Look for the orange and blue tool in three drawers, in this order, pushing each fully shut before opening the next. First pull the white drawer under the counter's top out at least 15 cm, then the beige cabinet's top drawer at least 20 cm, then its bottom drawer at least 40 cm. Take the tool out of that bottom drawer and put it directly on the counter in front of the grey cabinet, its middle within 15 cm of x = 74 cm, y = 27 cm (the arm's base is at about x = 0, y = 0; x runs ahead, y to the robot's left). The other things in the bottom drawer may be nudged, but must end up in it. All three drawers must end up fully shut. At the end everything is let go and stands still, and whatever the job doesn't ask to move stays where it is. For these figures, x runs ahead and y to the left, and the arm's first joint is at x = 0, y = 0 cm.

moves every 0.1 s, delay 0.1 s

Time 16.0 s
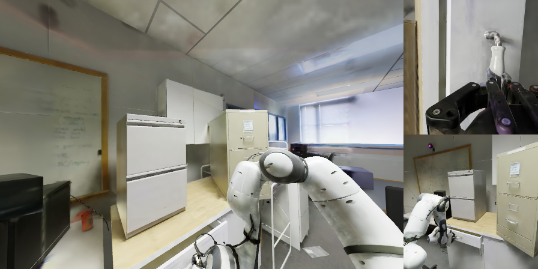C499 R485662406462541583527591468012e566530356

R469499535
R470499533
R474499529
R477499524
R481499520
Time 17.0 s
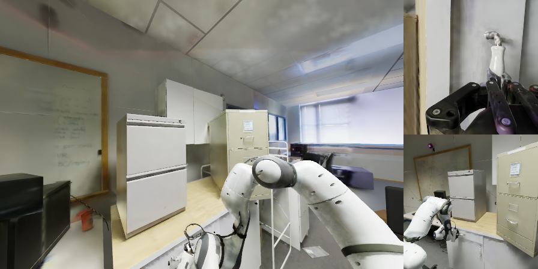C499 R474662420462541583527591468012e564536361

R489500511
R489500511
R489500510
R489500510
R492500507
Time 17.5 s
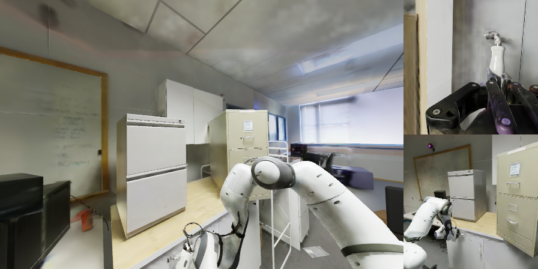C499 R472662421462541583527591468012e563537362

R494500504
R494500504499499501534
R494500504499499501534
R495500504499499501533
R498502502498499501524
R499503500498500500515
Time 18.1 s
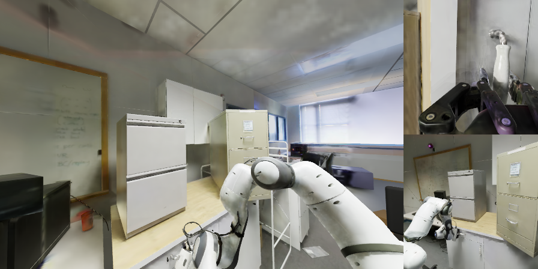C499 R471661422461540583527591469036e563537362

R500503500498500500506
hold
hold
hold
hold
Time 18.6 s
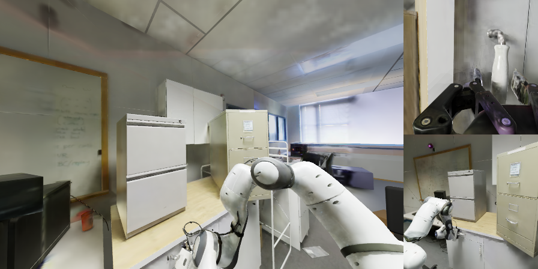C499 R471662422461541582527591467047e563538362

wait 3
R503498494
R505496490
R507496489
R509494488
R510492488
R511489489
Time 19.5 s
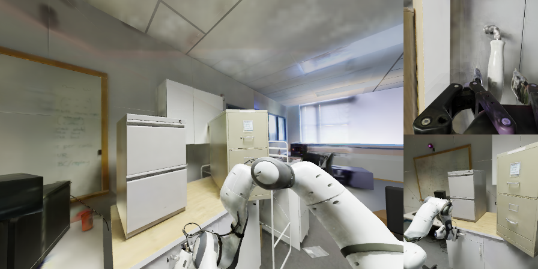C499 R471662420460542582527590467047e563537362

R512487489
R513486489
R514486490
R513487492
R512489495501503501500
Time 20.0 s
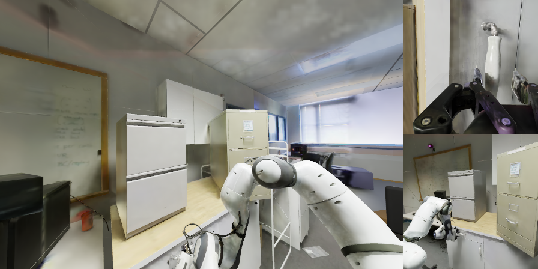C499 R471662417460543581529590467047e564536361

R511490497501503502500
R510490497501503502500
R509491498501502502500
R506493498
R503495499
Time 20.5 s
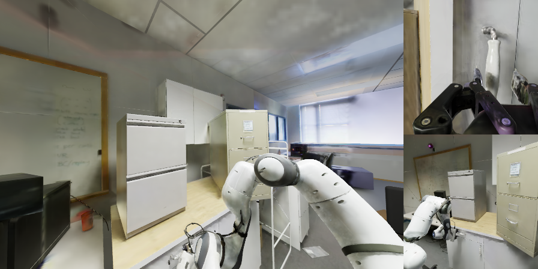C499 R474660416461542582527590466047e565534360

R501498500
hold
R499502500
R498502500
R498502500
R498502500
R498502500
R498502500
R498502500
R498502500
R503497492
R507493483
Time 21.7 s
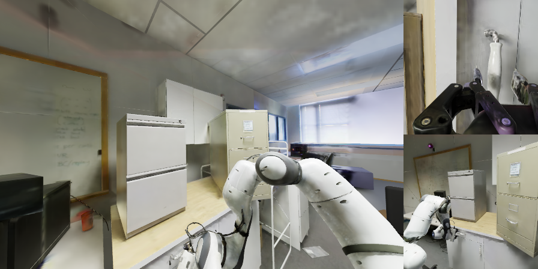C499 R475658416461542582526591467047e565532358

R517482473499503501500
R527470467499505503500
R533459478498509507500
R537453491497513510500
R539450504495516513500
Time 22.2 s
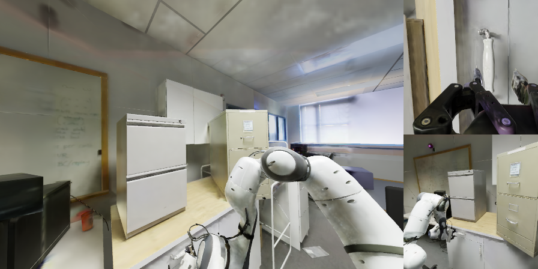C499 R479654408464543583520590462047e568527354

R540451511494519514500
R539454513493519515505
R537458512491519516505
R535460510490519516505
R534462510490519516500
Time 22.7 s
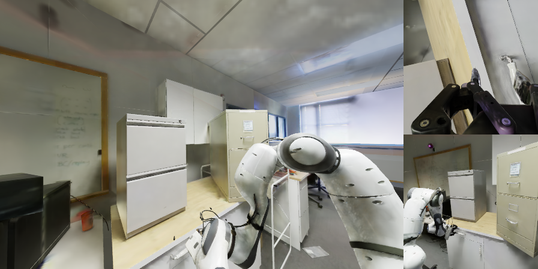C499 R491638412479543588492589455052e577516344

R532462509491519517500
R531463508491519517500
R531464508491519517500
R530465508491519517500
R530465508491519517505
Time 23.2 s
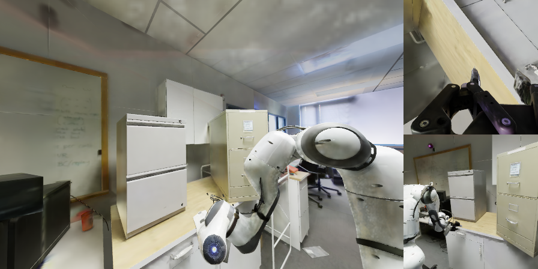C499 R502625417493549587461579453053e585509335

R529466508491519517505
R529466508491519517505
R528466509491519517500
R528466510491518518500
R528466510492518517500
